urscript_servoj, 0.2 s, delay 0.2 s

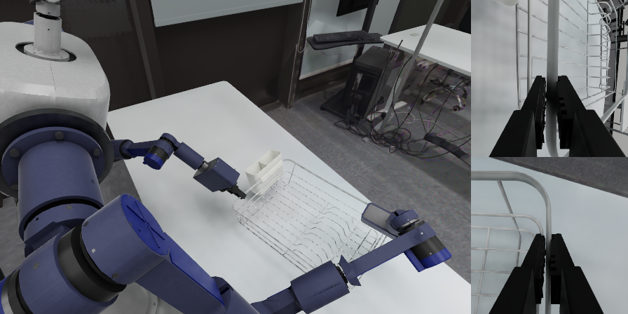R joints -44 72 100 -88 30 83 -28, 682 -434 131, 54 19 -82, 33 -94 0, 4. L joints 59 111 -33 -90 16 62 -85, 388 -107 127, 55 -54 -63, 20 -65 74, 7. Camera 80 -602 822, 37 64 -67, 87 -50 0
servoj([-0.7756, 1.2583, 1.7519, -1.5381, 0.5314, 1.4481, -0.4970]) # right
rq_move(244) # right
servoj([1.0314, 1.9395, -0.5728, -1.5636, 0.2877, 1.0818, -1.4891]) # left
rq_move(235) # left

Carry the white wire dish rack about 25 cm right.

servoj([-0.7993, 1.1923, 1.8163, -1.4556, 0.6134, 1.4060, -0.5860]) # right
rq_move(255) # right
servoj([1.0157, 2.0311, -0.5506, -1.3645, 0.3622, 0.9734, -1.5637]) # left
rq_move(255) # left
